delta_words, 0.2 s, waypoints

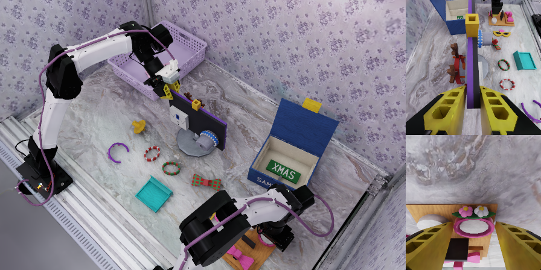R 191 1033 339, -1 100 -3, 74 -1 -67, 68. L -105 882 767, 52 71 -47, -65 -3 -76, 18. Camera 1057, 0 82 57, 100 1 0

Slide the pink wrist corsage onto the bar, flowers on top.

R close 40 L tipaway 0 close 1
